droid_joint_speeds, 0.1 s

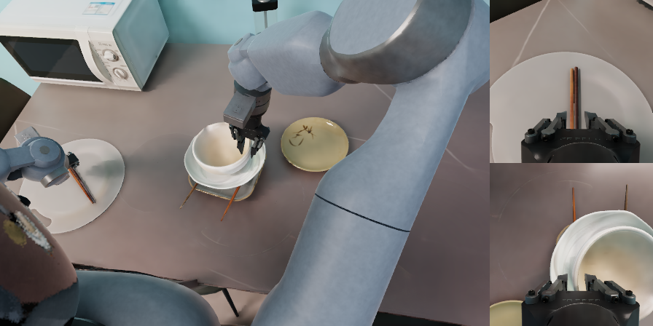R joints -114 -70 63 91 25 27 -42, 490 -101 146, -1 15 -99, 35 93 14, 25. L joints 131 27 -70 -107 -146 -17 -59, 493 446 55, 40 40 -82, 71 -71 0, 27. Camera 9 -211 858, 53 13 -84, 7 -99 -11

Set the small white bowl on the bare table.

[0.01, 0.01, 0.00, 0.05, -0.07, -0.07, 0.06, 1.00, 0.00, 0.00, 0.00, 0.00, 0.00, 0.00, 0.00, 0.73]
